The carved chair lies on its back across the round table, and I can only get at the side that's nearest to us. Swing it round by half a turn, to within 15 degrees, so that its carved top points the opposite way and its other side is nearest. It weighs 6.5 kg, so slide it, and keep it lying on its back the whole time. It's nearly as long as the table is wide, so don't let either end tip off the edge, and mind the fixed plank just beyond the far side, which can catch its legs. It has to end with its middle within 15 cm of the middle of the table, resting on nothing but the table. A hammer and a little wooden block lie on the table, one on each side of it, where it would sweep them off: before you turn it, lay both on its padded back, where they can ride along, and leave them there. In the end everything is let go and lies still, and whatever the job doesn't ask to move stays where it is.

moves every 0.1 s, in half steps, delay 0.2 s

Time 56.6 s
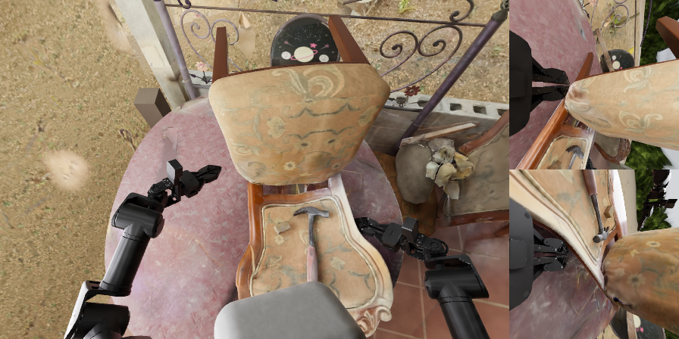C561 R580732316433551554563500577000e611670200 L454700360568538563568499427000e395670235

R469488494 L497498474500494502500
R463486492502494504500 L495500472500494502500e500510468
R461486491502494504500 L495500472500494500500e500510468
R458488489502496504500 L493500475500494500500
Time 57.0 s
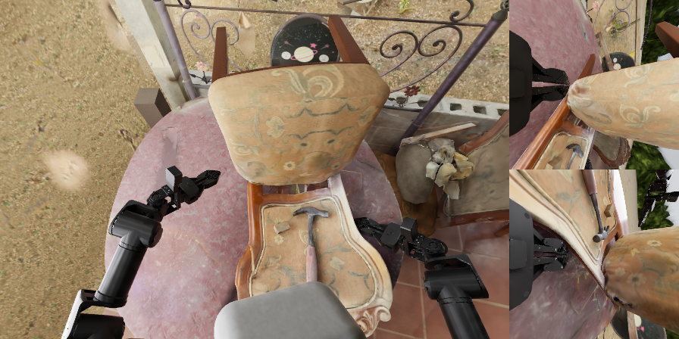C561 R579732316434552555564500577000e611670199 L453700355565539565571499430000e393671229

R458490487 L491500475498494500500
R456492483501496506500 L487500475498494500500
R455492481501496506500 L485500476500494500500
R451494480500496504500 L483502476500494502500
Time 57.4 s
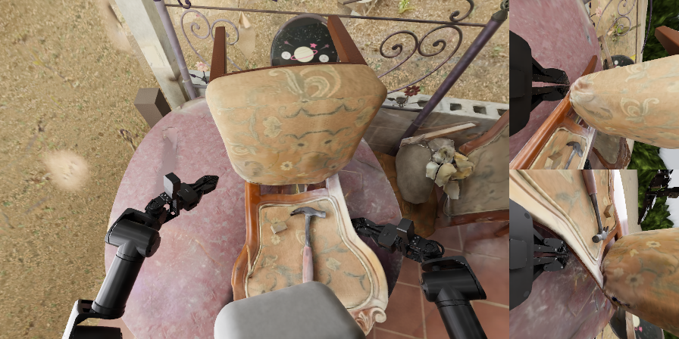C561 R576731315435552556565499576000e611670197 L452700350562540568574498433000e393672223

R447494478500496504500 L481500478498494502500
R445494477499496506500 L479498478498494500500
R443496475499496506500 L476498481500494500500
R443496475501496506500e481510480 L476500481500494502500
